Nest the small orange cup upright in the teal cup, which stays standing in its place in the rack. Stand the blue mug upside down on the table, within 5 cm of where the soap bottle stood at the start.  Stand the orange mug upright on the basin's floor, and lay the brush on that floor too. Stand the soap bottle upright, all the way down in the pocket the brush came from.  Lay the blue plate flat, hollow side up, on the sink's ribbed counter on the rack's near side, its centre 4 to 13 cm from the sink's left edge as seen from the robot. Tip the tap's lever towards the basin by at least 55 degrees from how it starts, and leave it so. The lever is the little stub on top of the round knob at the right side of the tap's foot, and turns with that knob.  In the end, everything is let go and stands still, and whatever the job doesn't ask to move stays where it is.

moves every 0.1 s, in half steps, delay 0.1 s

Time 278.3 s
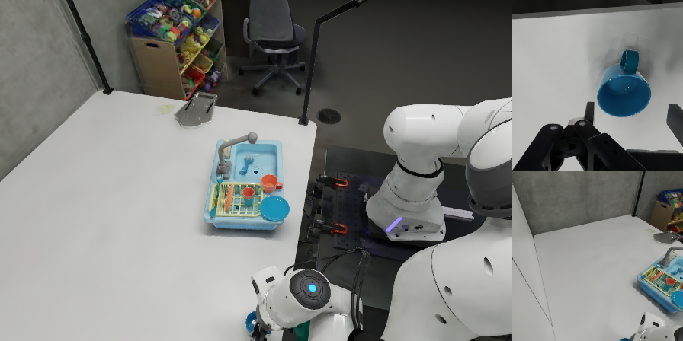C550 R496712291474597505468496405072e583564292

R488540508506500499500
R486536510506500499500
R488536508
R489534506
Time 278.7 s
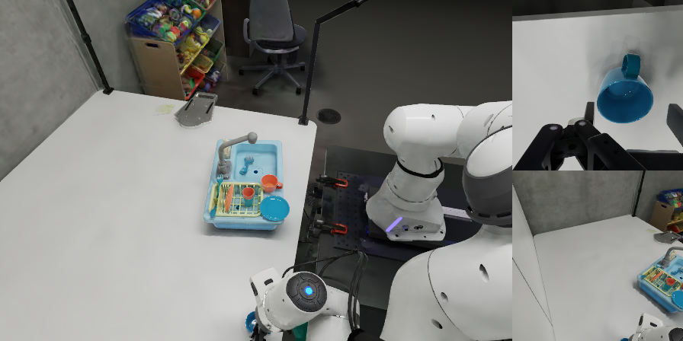C550 R496715292475597506468498405072e582567291

R491534505
R493536505
R495536505
R493532505
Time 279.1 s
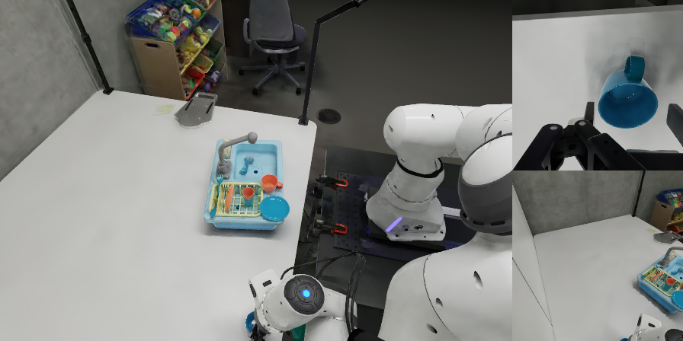C550 R496717292476597507468499405072e582568290

R493524505
R491520505
R493516503
R493516503
